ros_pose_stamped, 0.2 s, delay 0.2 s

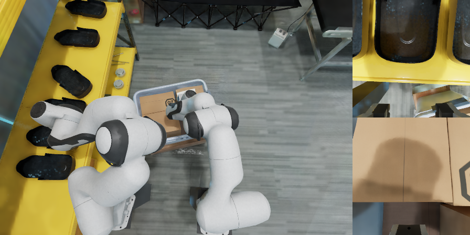R 557 -58 -156, -5 17 -98, 96 27 0, 0. L 309 487 166, 0 0 -100, 100 4 0, 43. Camera 72 -49 1120, 33 2 -94, 6 -100 0
right_pose: {position: {x: 0.5574, y: -0.0579, z: -0.1564}, orientation: {x: -0.602, y: -0.794, z: -0.053, w: 0.071}}
right_gripper: {position: 0.0000}
left_pose: {position: {x: 0.3086, y: 0.4874, z: 0.1662}, orientation: {x: -0.692, y: -0.722, z: 0.001, w: 0.001}}
left_gripper: {position: 0.0428}

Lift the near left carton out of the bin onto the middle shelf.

right_pose: {position: {x: 0.5573, y: -0.0579, z: -0.1564}, orientation: {x: -0.602, y: -0.793, z: -0.053, w: 0.071}}
left_pose: {position: {x: 0.3310, y: 0.4749, z: 0.1669}, orientation: {x: -0.689, y: -0.724, z: 0.000, w: 0.003}}
left_gripper: {position: 0.0700}
